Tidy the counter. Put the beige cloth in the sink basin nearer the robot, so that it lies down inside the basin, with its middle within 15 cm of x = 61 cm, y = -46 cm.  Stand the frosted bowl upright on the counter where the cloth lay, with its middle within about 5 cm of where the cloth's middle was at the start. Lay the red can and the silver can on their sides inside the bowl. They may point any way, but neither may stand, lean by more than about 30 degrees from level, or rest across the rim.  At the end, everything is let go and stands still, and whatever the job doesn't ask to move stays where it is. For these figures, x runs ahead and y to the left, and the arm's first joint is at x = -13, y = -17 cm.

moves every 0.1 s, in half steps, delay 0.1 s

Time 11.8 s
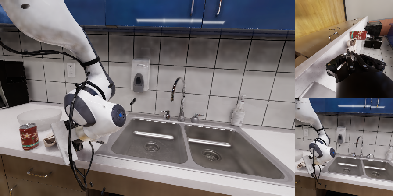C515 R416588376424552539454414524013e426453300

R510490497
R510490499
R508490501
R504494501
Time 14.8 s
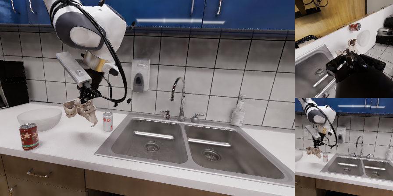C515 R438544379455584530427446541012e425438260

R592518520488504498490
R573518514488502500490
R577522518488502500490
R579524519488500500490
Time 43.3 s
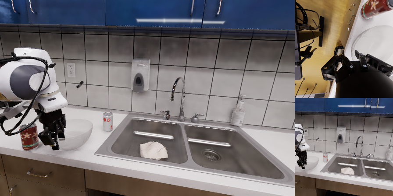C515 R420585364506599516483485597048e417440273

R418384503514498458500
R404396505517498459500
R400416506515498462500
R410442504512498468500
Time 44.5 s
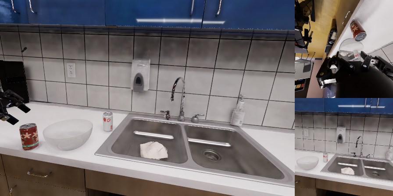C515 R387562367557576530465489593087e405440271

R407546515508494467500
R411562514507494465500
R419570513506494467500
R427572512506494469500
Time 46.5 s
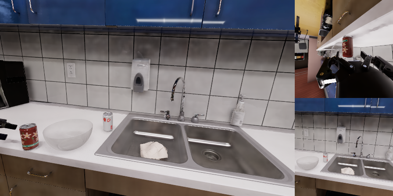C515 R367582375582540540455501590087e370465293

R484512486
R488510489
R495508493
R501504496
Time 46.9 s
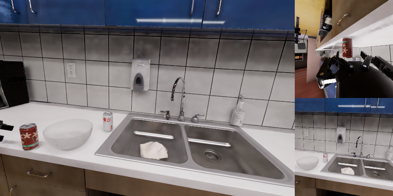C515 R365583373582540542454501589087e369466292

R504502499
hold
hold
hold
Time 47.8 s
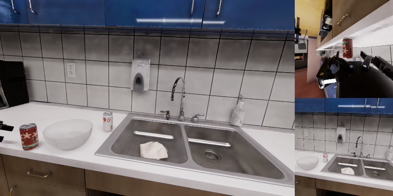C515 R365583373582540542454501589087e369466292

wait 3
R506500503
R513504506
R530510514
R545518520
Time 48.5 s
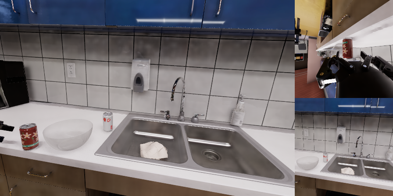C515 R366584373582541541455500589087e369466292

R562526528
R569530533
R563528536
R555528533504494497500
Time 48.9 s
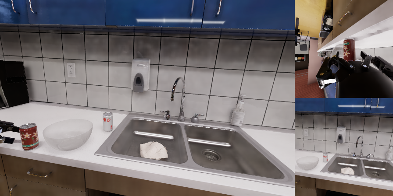C515 R374587376582542539457501590087e370466294

R536522525504494497500
R521516519504494497500
R508510515504494497460
R502506512506494497460e488508498
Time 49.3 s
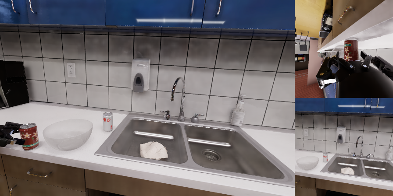C515 R380589379582543538457501590085e372466296

R502506512505494495460e488508498
R501504510505494495460
R499504506503494495460
R499504504504496497460
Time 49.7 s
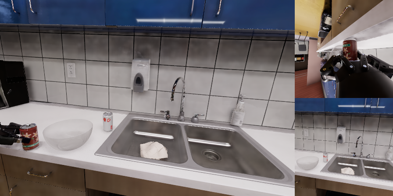C515 R381590380582542540456501590058e371467296

R498504502502498498460
R500504502502498500460
R500506500
R500506500
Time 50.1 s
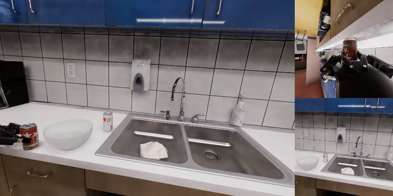C515 R380590380581541542455500589058e371467296

R500506500
R500506500
R500498500
R500490500
R500466500497502505490
R500440500495502507490
R500414498492500513490
R501390496488502518490
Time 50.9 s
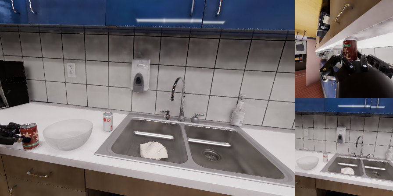C515 R380589381581541542454499589058e372466295

R505390491486502518490
R510402486484502516490
R514428482486502512490
R513452480487502508490
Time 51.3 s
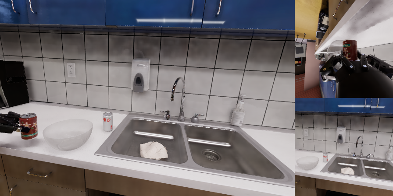C515 R379578383577547542454497589058e377459292

R511468480488502504490
R510474483490502503490
R508474485490502501490
R507472489492502501490
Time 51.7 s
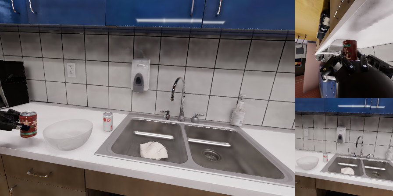C515 R380576382577550541454498589058e380456290

R505476491494500501490
R503484494
R501494494
hold
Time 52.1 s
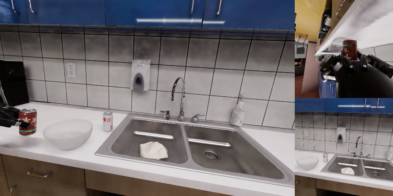C515 R380573381576552539454500589058e383454288

R500504498
hold
R501502504
R501500504
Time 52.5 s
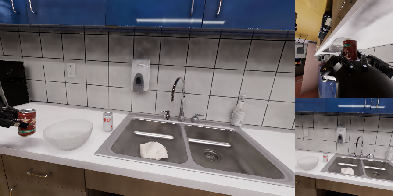C515 R380573380576552539454500589058e383453288

R501502504
R499502506
R497502506
R497502506
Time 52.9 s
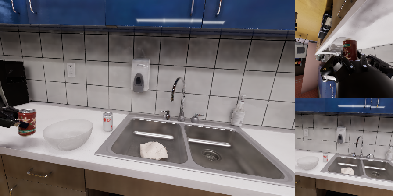C515 R381573380576552539454501589058e383453288

R497502506
R497502505
R498500502
R498500502
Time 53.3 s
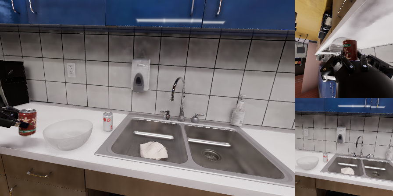C515 R380573380576552539454501589058e383454288

hold
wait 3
R502498498499502506490
R502498498497504510490
R504494499495506525490
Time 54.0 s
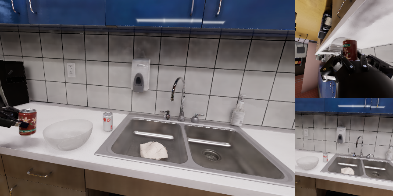C515 R380573380576552539455500589058e383454288

R506490499491508538490
R508484501489510550490
R514478498485510555490
R519474493484508559490
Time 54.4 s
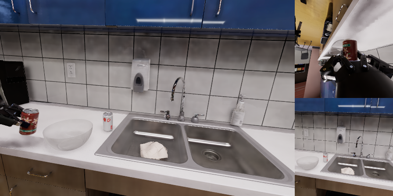C515 R381573382571563532461496592058e387452288

R521474489484506561490
R523474489484506561490
R527476490486506560490
R531474492486506560490
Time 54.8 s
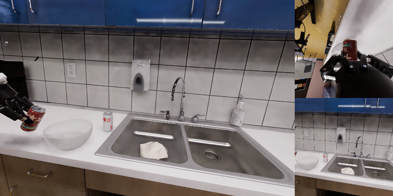C515 R384570383553582522470494595058e397446285

R536474495488504560490
R544474500490506560490
R553474503492506560490
R567482505494506559490
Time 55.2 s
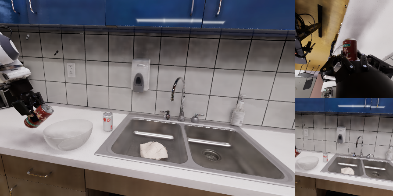C515 R390568383529595511478495598058e405443281

R580488507494506557490
R561492506500504540490
R561508506501504536490
R559524504501504536490
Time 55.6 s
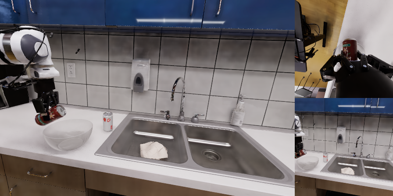C515 R401567384505600503485497599058e411442280

R555532505501504536490
R560552508501506534490
R558570510500506532490
R552582509500508532490
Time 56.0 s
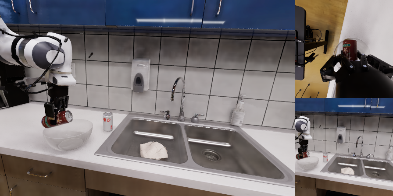C515 R407572383486599500489498599058e413443283

R540564513503506522490
R530562516502504518490
R521554519502504516490
R513550518502504516490
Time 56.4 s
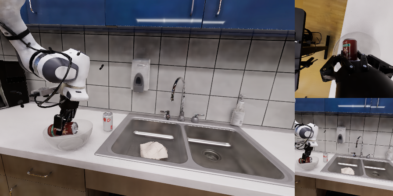C515 R412583382473596498493500600058e414447291

R516546516502504516490
R516540514502504514490
R516530512502502512490
R514522510501502510490
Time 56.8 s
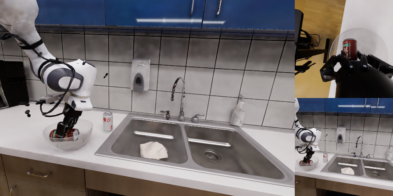C515 R413590382466594498495500600058e415450297

R512518511501502508490
R511516509501502508490
R511516509501502508490
R513518508501502508490
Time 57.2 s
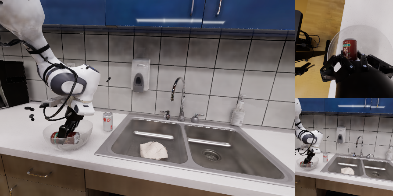C515 R413593383462593497496501600058e415452300

R513512508503502506490
R513508508503502504514
R511502507502502502509
R511498505502500502509
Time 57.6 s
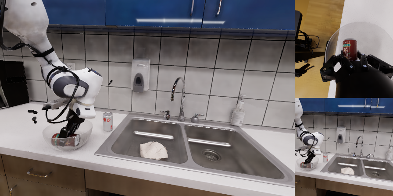C515 R413595383460592497496502600061e416454302

R511498505
R512500500
R512502500
R510502499
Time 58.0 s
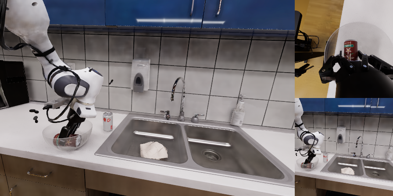C515 R414595384460591498496501600066e416454302

R506502497
hold
hold
hold
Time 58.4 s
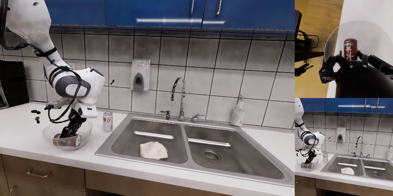C515 R415595384459591498496500600066e417454302

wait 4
R502488500500502502500
R506476501503504504500
R519444507503508510500
R536412511504512518500
R560388526508516525500
R580374537509520533500
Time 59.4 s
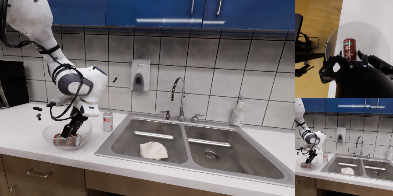C515 R417590385455589500500500600066e419453300

R589392544509522533500
R587418549509520533500
R579442548508518529500
R574466554506518527521
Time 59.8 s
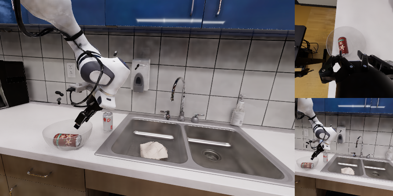C515 R429575390441580510511496599066e425451297

R577484562504518528521
R578494566504516528518
R582506569504516528508
R585514573504516528500
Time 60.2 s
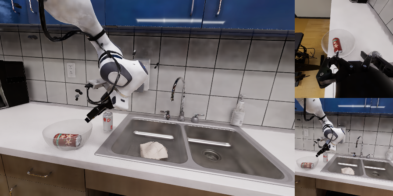C515 R439570397431570519522495597087e432455301

R581520574504516528500
R575528578504516528500
R570536581504516528500
R564540580504514526500
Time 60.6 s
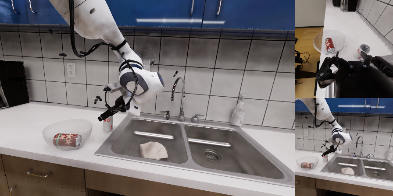C515 R451571406425559528532495595087e440464308

R545532560501508520500
R534534554498508518500
R523530549498508516500
R517528548498508516500
